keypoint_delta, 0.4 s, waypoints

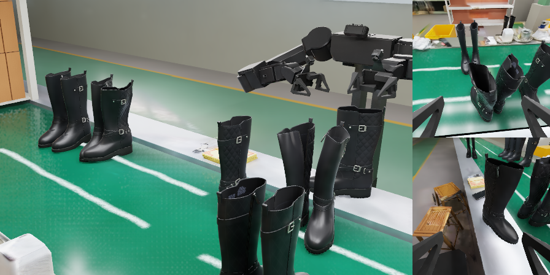R 437 451 1764, 51 33 -79, -84 2 -54, 100. L 498 368 1416, -69 32 -65, -69 0 73, 99. Base. Camera 769, 0 34 94, 100 0 0

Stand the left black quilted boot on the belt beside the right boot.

R498463385516518544533513507 L575512472499489490513489491 B500500501
